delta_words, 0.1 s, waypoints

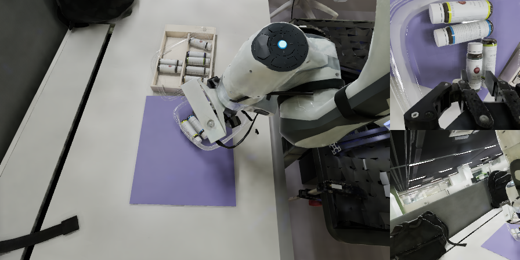R 57 530 333, -17 94 30, -44 -34 83, 33. Camera 566, 0 89 45, 100 0 0

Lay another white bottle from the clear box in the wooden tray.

R left 1 down 7 away 1 ccw 1 tipright 1
